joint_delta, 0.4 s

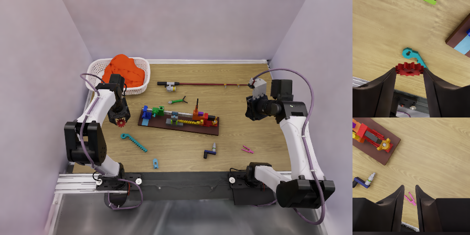R joints -3 60 63 -57 -17 -23, 248 -280 210, 58 27 -77, 42 -91 0, 18. L joints -3 89 68 -60 -10 -22, 272 309 107, 17 17 -97, 34 -93 -10, 45. Camera -183 49 938, 49 -1 -87, -1 -100 1

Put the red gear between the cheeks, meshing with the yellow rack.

R500500500500500500499 L383468489636400507455
